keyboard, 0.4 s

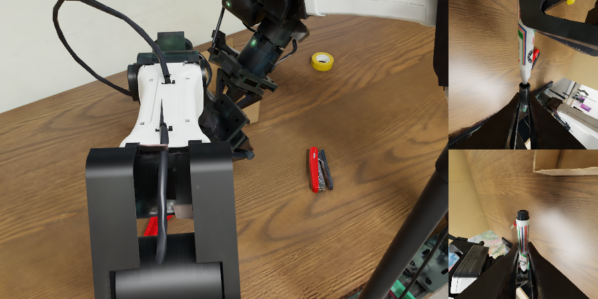R -6 516 523, -55 75 -37, 66 66 36, 14. L 30 516 436, 55 79 27, 68 -62 40, 14. Camera 694, 0 76 65, 100 0 0

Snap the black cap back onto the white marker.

R> f1 s1 x14 L> a7 w13 x14
